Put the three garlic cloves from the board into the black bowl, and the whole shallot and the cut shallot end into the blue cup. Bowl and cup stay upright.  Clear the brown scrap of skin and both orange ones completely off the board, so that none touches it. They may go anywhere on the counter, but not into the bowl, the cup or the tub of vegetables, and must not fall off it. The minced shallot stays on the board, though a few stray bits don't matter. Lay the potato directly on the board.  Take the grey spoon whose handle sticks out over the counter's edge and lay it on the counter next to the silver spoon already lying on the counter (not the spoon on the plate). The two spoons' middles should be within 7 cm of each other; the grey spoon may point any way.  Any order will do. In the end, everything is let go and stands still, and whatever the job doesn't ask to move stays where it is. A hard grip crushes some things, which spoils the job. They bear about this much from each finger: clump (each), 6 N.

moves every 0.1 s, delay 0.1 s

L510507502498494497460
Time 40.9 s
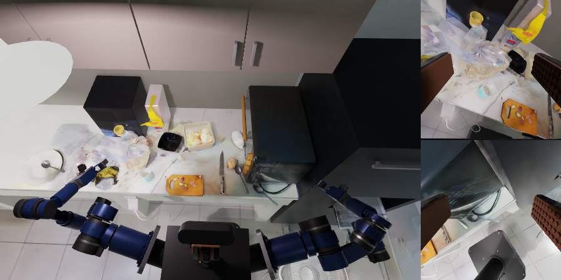C559 R620742330503583556577534446076 L366741361506561579586457526070

L519515504496487493460
L524526504492480492468
L520523503493485494488
L520523502493486495500
L520519503495485493500
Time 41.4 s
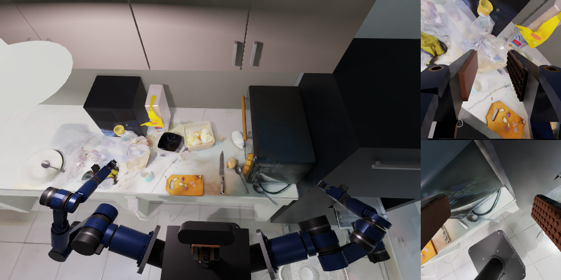C559 R620742330503583556577534446076 L379750363493568573567449554032

L522520504494487495500
L521519504495486494500
L525522505493484494500
L523519505494485494500
L531525506493483493500
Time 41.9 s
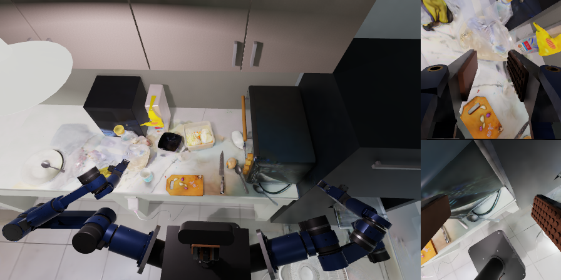C559 R620742330503583556577534446076 L391760366484576563544448573032

L522517505496485493500
L530521506494484494500
L542532510492471487500
L549538510490471487500
L548537510490471487500
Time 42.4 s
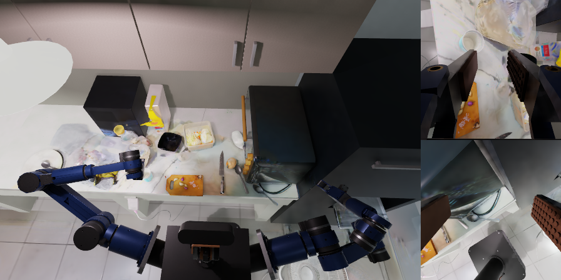C559 R620742330503583556577534446076 L413777370477589540489457590032

L548536511491471487500
L548538511492473487500
L545539510492474488500
L542542510491471487500
L541545509490468486500
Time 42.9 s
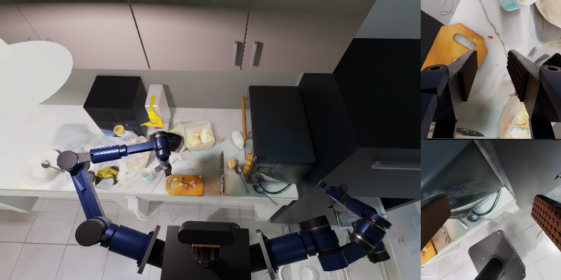C559 R620742330503583556577534446076 L439799375488598512434483573032

L533547508491470487500
L528548506492474488500
L516543504495486494500
L509538503499496499500
L505527502
